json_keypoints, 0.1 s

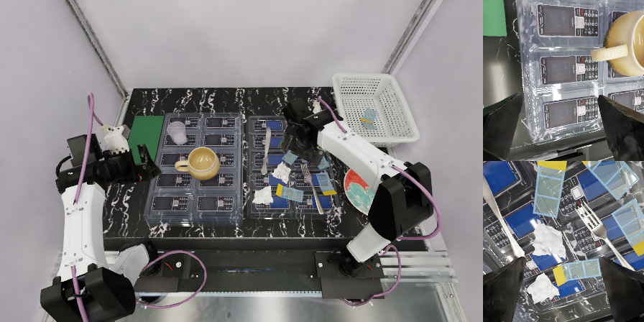R 326 -167 140, 42 -17 -89, -46 -88 -6, 83. L 242 316 180, 65 -27 -71, -4 -95 32, 84. Camera -122 9 856, 51 2 -86, 1 -100 -2
{"right": {"points": [275.3, -147.5, 246.8, 349.8, -122.0, 142.6, 302.0, -213.0, 136.9]}, "left": {"points": [163.9, 347.8, 265.3, 240.2, 266.7, 196.7, 244.3, 365.2, 163.6]}}

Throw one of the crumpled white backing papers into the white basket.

{"right": {"points": [245.2, -117.3, 236.4, 316.5, -97.9, 128.6, 262.6, -186.3, 126.8]}, "left": {"points": [164.0, 347.8, 265.4, 240.2, 266.7, 196.8, 244.4, 365.2, 163.8]}}
